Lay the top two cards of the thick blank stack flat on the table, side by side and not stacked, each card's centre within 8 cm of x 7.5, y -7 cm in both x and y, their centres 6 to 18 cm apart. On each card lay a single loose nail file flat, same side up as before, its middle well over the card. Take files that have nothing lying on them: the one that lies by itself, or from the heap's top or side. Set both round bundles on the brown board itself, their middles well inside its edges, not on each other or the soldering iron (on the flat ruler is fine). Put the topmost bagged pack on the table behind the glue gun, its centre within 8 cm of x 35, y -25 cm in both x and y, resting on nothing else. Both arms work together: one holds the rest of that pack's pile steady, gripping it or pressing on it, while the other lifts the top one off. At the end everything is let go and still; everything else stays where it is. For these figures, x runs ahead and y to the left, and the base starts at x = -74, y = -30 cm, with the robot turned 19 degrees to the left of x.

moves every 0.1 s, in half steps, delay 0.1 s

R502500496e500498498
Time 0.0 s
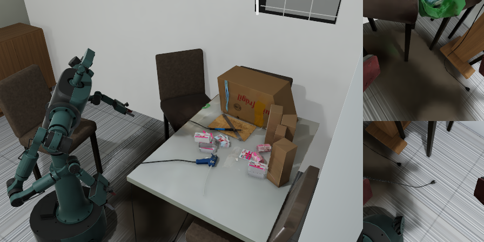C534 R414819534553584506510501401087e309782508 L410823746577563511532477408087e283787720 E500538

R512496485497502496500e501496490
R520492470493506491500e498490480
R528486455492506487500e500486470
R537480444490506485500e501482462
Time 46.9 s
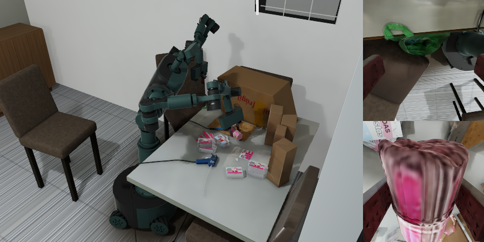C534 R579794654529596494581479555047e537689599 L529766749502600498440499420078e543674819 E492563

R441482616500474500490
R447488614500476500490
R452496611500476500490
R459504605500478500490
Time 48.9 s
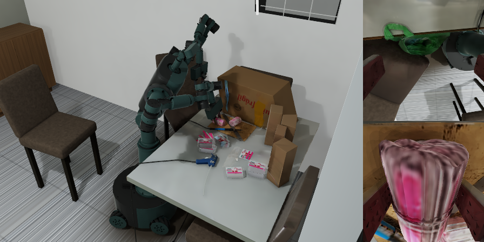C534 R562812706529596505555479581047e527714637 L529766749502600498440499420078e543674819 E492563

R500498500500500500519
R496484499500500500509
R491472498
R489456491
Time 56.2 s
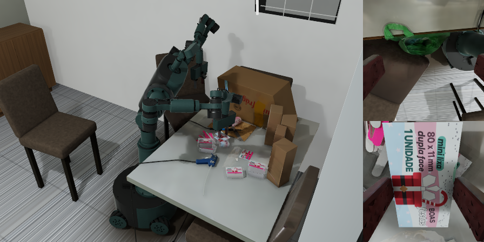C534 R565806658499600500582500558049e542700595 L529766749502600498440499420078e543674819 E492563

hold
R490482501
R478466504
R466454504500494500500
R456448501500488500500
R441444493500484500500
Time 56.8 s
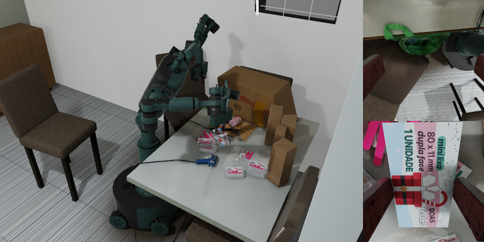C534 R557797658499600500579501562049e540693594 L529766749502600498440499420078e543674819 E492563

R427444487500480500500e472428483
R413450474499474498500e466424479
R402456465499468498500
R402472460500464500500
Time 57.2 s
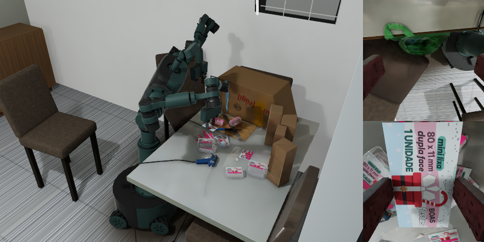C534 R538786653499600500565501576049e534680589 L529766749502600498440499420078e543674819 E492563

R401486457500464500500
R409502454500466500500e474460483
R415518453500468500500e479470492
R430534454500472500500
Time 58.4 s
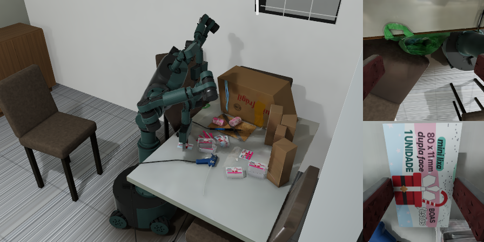C534 R505807632499600501525500597049e531677595 L529766749502600498440499420078e543674819 E492563

R500536492500496500500
R500532494
R499526498
R500518500
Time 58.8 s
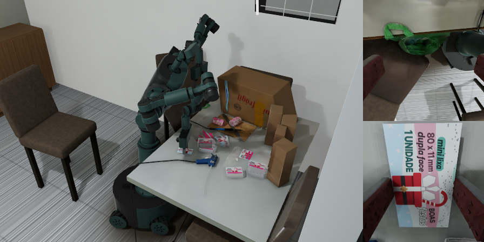C534 R505815630499600501523500597049e533681601 L529766749502600498440499420078e543674819 E492563

R500512500
R500506500
hold
hold
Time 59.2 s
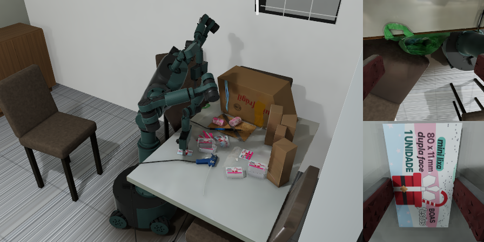C534 R505817630499600500523500597049e533683602 L529766749502600498440499420078e543674819 E492563

hold
R500500500500500500511
R500500500500500500511
R495488506500502500500
R493476511
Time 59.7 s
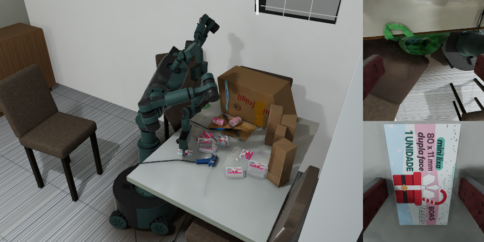C534 R505816630499600500524500597059e533682602 L529766749502600498440499420078e543674819 E492563

R499472532500514500500
R505472553500528500500
R522472566500538500500
R535472575500544500500
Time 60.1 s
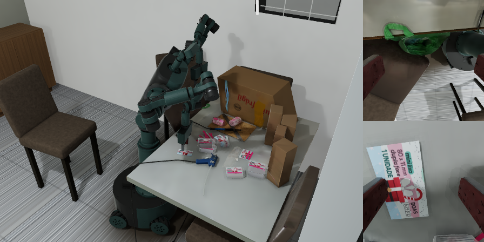C534 R507810640499600500542500591059e532681603 L529766749502600498440499420078e543674819 E492563

R542478571500544500500
R544482564500542500500
R545488553500538500500
R544494543500534500500
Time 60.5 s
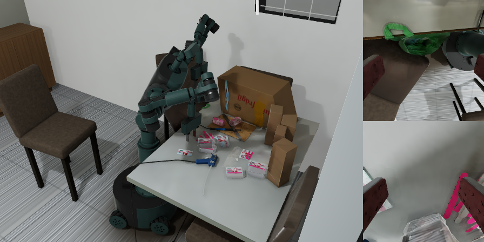C534 R516806653500600500566500575059e533683604 L529766749502600498440499420078e543674819 E492563

R544502527500526500500
R542510514500520500500
R525520505500510500500
R508528500
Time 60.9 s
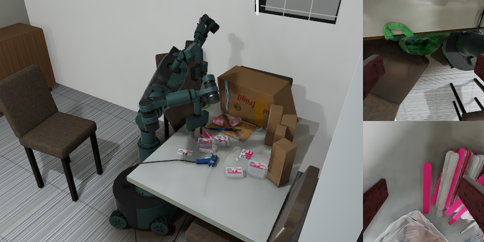C534 R525808659500600500579500562059e535686605 L529766749502600498440499420078e543674819 E492563

R500516500
hold
hold
hold
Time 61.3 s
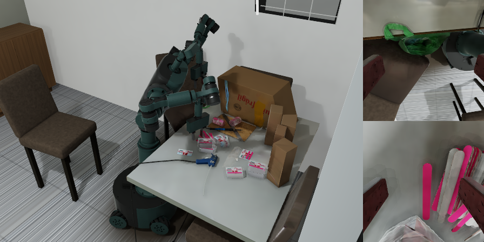C534 R525810659499600500578501562059e536688605 L529766749502600498440499420078e543674819 E492563

R500500500500500500460
R500500500500500500460
R499500498500500500473
R499500498500500500491
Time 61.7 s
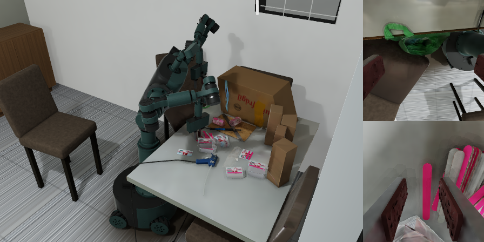C534 R525810659499600500578500562021e536688605 L529766749502600498440499420078e543674819 E492563

hold
hold
hold
hold
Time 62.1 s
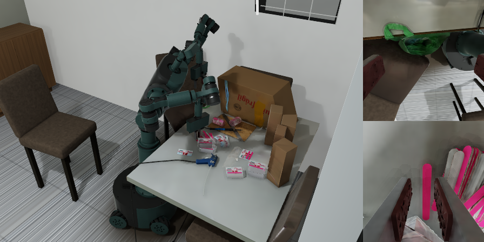C534 R525810659499600500578500562018e536689606 L529766749502600498440499420078e543674819 E492563

R499508504
R500518508500502500500
R500522506
R497522505
R499520502
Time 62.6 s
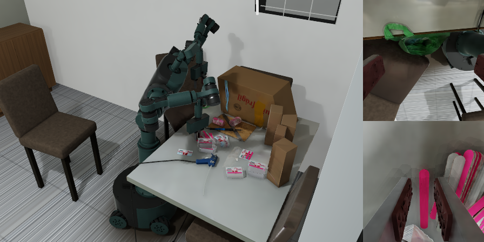C534 R524814660499600500579500561018e536691608 L529766749502600498440499420078e543674819 E492563

R501516502
R500512500
R498510501
R500504500
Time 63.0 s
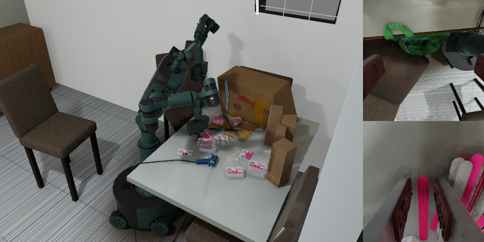C534 R524817660499600500579500561018e536693609 L529766749502600498440499420078e543674819 E492563

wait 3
R500502500
R500504500
hold
hold
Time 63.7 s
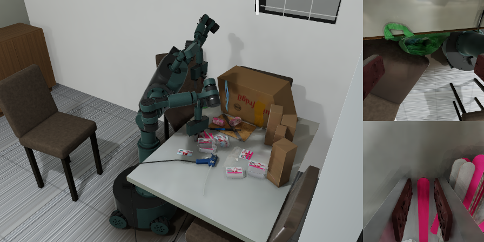C534 R524817660499600500579500561018e536693609 L529766749502600498440499420078e543674819 E492563

hold
hold
R500500500500502500491
R500500500500502500491
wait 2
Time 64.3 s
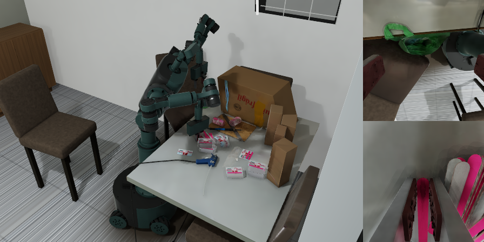C534 R525817661500600501579500561010e536693609 L529766749502600498440499420078e543674819 E492563

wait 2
R495492504
R492486507
R484482515
R479480521
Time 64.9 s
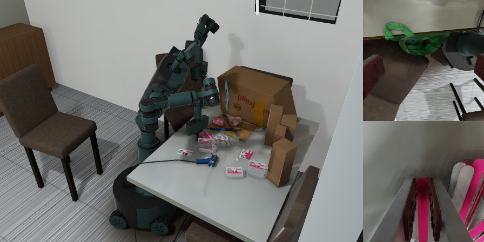C534 R522816662499600500580501560009e535692611 L529766749502600498440499420078e543674819 E492563

R477480515
R480478510
R491486505
R499496502
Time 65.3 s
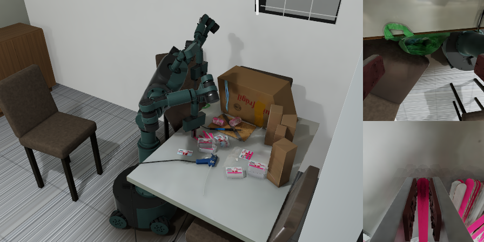C534 R519812664499600501580500561009e534689613 L529766749502600498440499420078e543674819 E492563

hold
hold
R481498491502494499500
R461498482502488499500
R450496467500476500500
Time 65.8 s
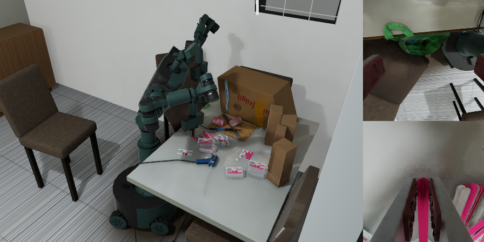C534 R515811663499600501578500563009e533687613 L529766749502600498440499420078e543674819 E492563

R446494452500466500500
R447494441500460500500
R451496433500456500500
R459498435500458500500
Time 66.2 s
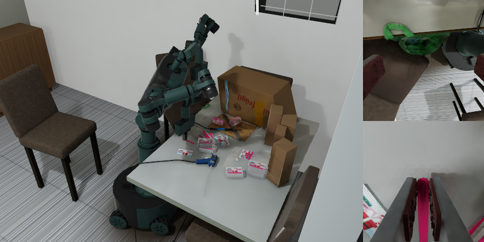C534 R503810652499600501558500582009e530682612 L529766749502600498440499420078e543674819 E492563

R466498437500462500500
R474502443500466500500
R481506445500470500500
R495510456499476498500
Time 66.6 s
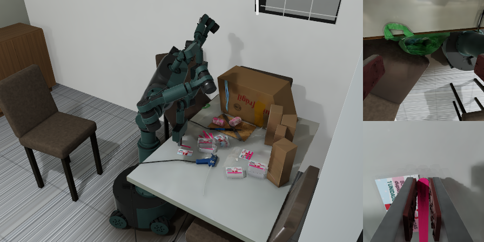C534 R496811637499600501530499595009e527677612 L529766749502600498440499420078e543674819 E492563

R504514463499482498500
R506520477500490500500e510516499
R504524493e516526504
R502520499
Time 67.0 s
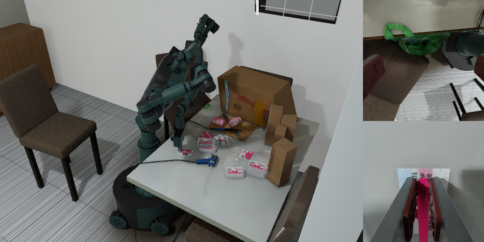C534 R497814632499600501522499597009e527677613 L529766749502600498440499420078e543674819 E492563

R500514500
R500508500
hold
hold
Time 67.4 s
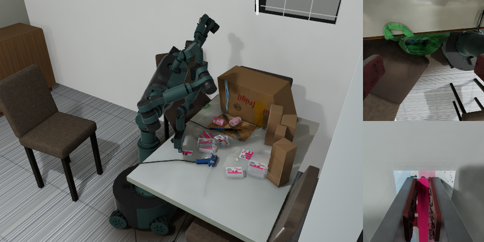C534 R497817632499600501522499598009e528680614 L529766749502600498440499420078e543674819 E492563

hold
R500500500500500500540
R500500500500500500540
R501484502502500499540
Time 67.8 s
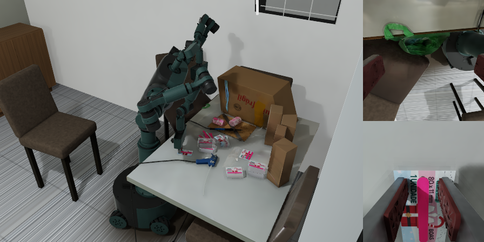C534 R497817632499600501522499598042e528679613 L529766749502600498440499420078e543674819 E492563

R502472501500502500522
R512456505500504500505
R521444508500508500500
R542436515500516500500
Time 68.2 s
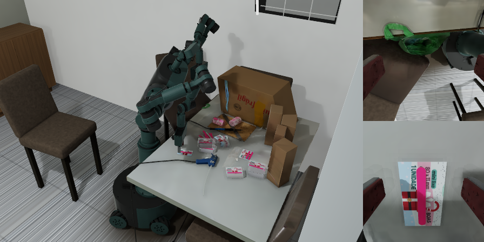C534 R500808632499600500524500597064e527674604 L529766749502600498440499420078e543674819 E492563

R557432523500522500500
R576434531502528499500
R590438536502532501500
R599448539501534502500
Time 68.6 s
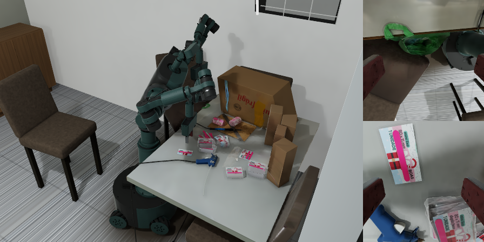C534 R516794639500600501542499591064e529672588 L529766749502600498440499420078e543674819 E492563

R600456541500534500500
R603468542500534500500
R604478540500534500500
R595492538501534502500
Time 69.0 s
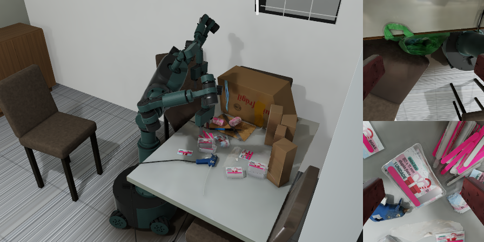C534 R540786647500600501565499576064e532677585 L529766749502600498440499420078e543674819 E492563

R591504537501530502500
R579520534500526500500
R570532531500524500500
R553544522500518500500
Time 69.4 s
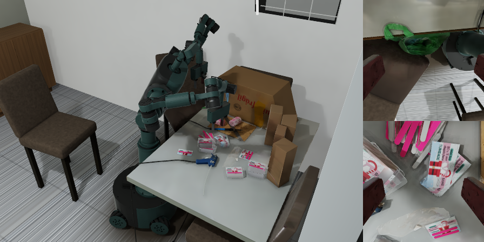C534 R558789656500600501579499561064e537685591 L529766749502600498440499420078e543674819 E492563

R538554516500512500500
R522556510501508502500
R511552507
R505546503
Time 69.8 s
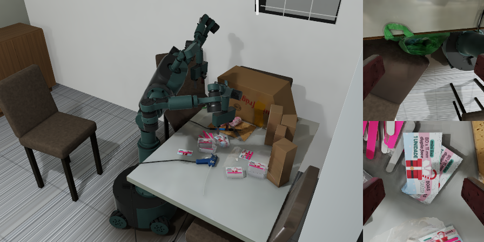C534 R564801658499600501583500556064e540694596 L529766749502600498440499420078e543674819 E492563

R502538501
R500530500
R500522500
R500512500
